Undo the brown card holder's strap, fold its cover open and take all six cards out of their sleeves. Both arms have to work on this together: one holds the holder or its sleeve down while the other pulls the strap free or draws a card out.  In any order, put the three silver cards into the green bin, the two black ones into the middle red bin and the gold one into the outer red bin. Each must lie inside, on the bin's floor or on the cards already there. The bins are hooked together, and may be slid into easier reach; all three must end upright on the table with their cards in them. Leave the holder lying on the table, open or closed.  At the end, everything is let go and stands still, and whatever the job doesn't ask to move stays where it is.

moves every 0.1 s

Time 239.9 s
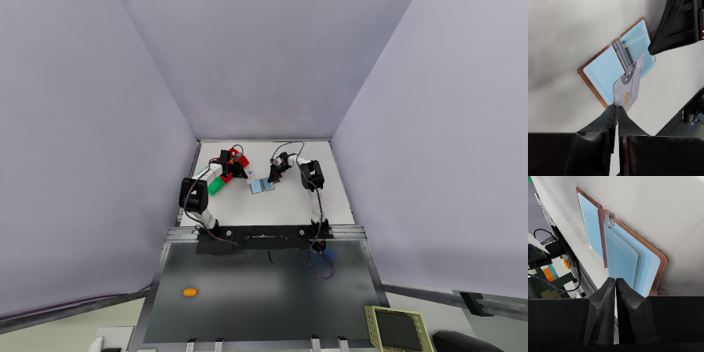C560 R509734377421557478556582513005 L473717375567569527574438476004

R512472500518490502540 L465498506517514521498
R513478499523487502540 L464498505516514522498
R514485499525485501516 L463498505515515522498
R516491498526484500511 L463498504515515523498
R517496497526483499500 L462498504514515523498
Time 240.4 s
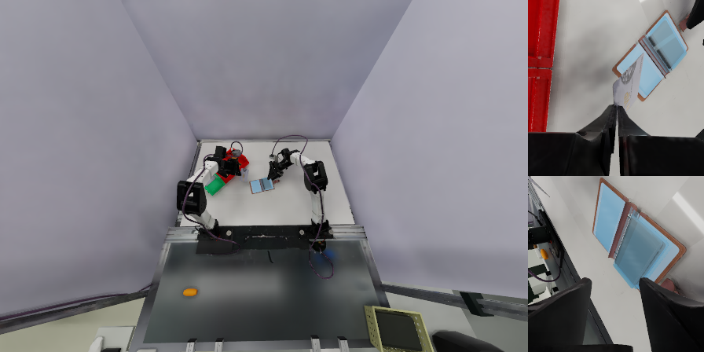C560 R511726377421558481547578541053 L463714378557575533579461452003

R518499497526483498500 L461497503513516523498
R519500496526483498500 L460496503511517523498
R520502496525482497500 L460496503510517524498
R520502497525482497500 L460497501509518524498
R520502499525482497500 L461499499507519525498
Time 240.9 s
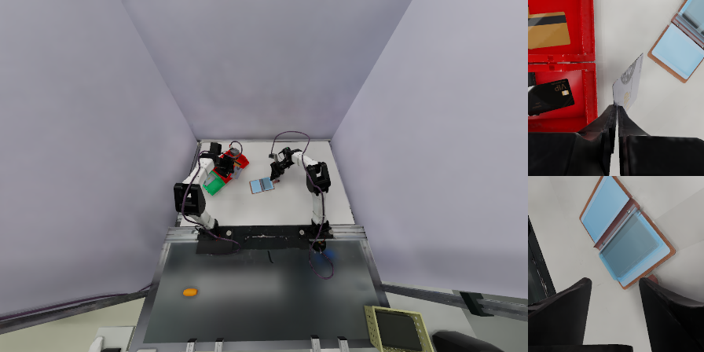C560 R515725377424563483535562571053 L451710381547581536573488433003

R520502498525481496500 L460498498506519525498
R520502498524481496500 L460498498505519525498
R520502498524481496500 L460499497504520524498
R520504498523480496500 L460502496501520524498
R520506498523479496500 L461503495499521524498
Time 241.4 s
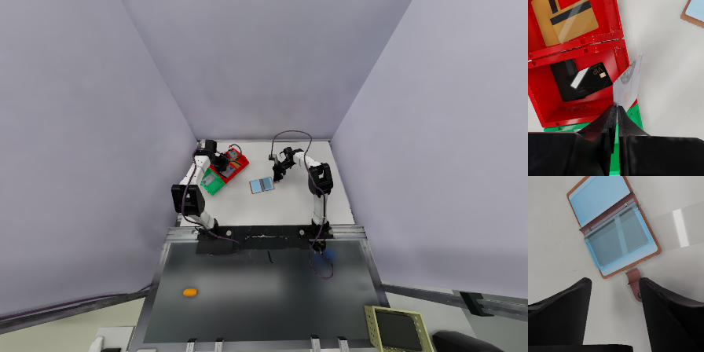C560 R518725378428567485517538591053 L439706383535586537556512418003

R520509499522478495500 L462506495497522523498
R520512499521478495500 L462511494494522523498
R520515499520477494500 L463516492491523523498
R520517499520477494500 L463518491490523522498
R520518498519476494500 L465517490489524521498
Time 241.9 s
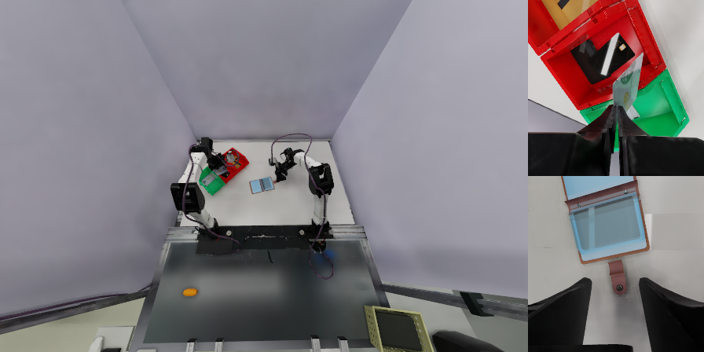C560 R522728379433573485493514599053 L428705383524592531530523407003

R520520498518475494500 L466515490488524520498
R516515497513482495500 L467513489488524520498
R514512496507488496500 L468513488487524519498
R512510494502494496500 L475513487488518515498
R511508494500497496500 L477512487487518513498
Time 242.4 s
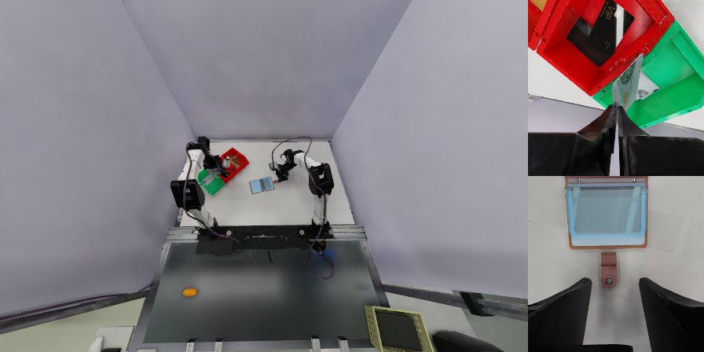C560 R524731380436576485476499597053 L418705383514596523502523403003

R510508493499498496500 L479512487487517512498
R510508493498499496500 L479511488487517511498
R509507493498499497500 L483512488488512509498
R506504495 L485512487488511509498
R503502497 L486511487488510508498
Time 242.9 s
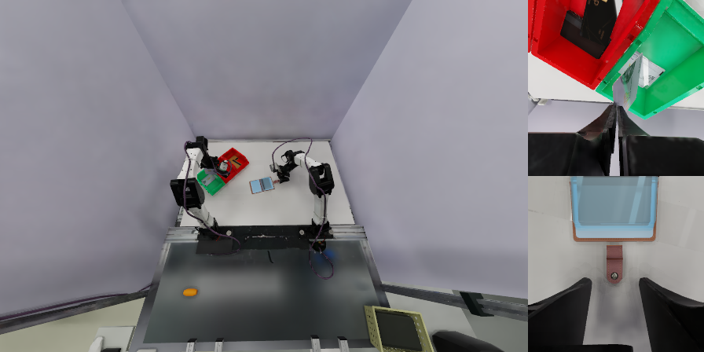C560 R527733379439577483475501597053 L414705382509598517485519403003

L485511487488511509498
L483511488488511509498
L484512487488510508498
L487512488489507507498
L490512489490504505498
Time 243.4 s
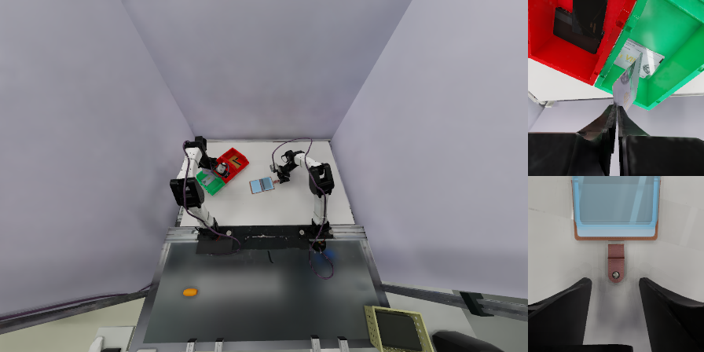C560 R527733378439578483475501597053 L411705382505599514474515405003

L492512489490503505498
L493512490490502504498
L493512489490501504498
L494512490490500504498
L494511490492500503498
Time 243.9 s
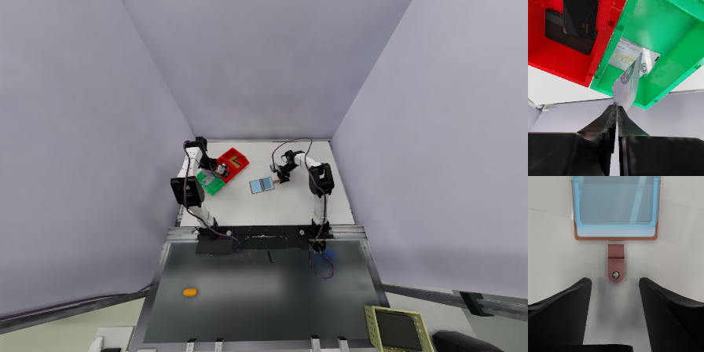C560 R527733378439578483475501597053 L410707380503600509472510404003

L496506493494500502498
L498501496
L499500498
hold
hold
